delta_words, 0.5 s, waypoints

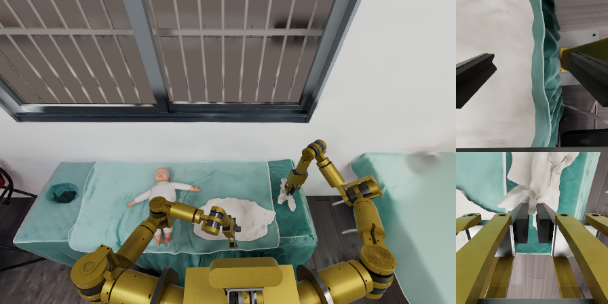R 385 1126 591, 1 100 -1, 100 -1 6, 9. L 63 1217 360, 25 97 0, -4 1 -100, 88. Camera 1286, 1 78 62, 100 -1 0

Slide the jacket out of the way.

R away 5 tipaway 0 close 9 L up 6 away 1 tipaway 0 open 3
